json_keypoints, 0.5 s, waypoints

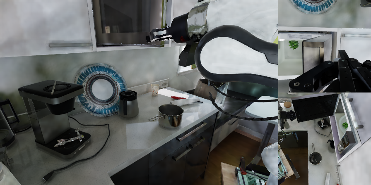R 523 31 556, 91 -36 -20, 37 93 -1, 0. Camera 323 539 561, 40 -84 -36, -90 -43 0
{"arm": {"points": [413.4, 74.9, 579.9, 519.0, 22.0, 556.6, 526.4, 40.5, 556.3]}}

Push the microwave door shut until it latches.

{"arm": {"points": [417.8, 71.7, 591.1, 524.3, 19.8, 569.7, 531.5, 38.5, 569.8]}}
